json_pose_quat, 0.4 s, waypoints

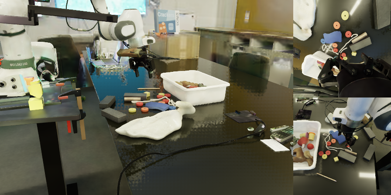R 569 48 141, 20 6 -98, -59 81 -7, 82. Camera 195 -1127 463, 30 90 -33, 95 -31 0
{"arm": {"position": [0.569, 0.048, 0.141], "rotation": [0.104, -0.311, 0.945, -0.004], "gripper": 0.082}}

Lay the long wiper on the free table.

{"arm": {"position": [0.371, 0.065, 0.129], "rotation": [-0.001, -0.516, 0.857, -0.001], "gripper": 0.083}}
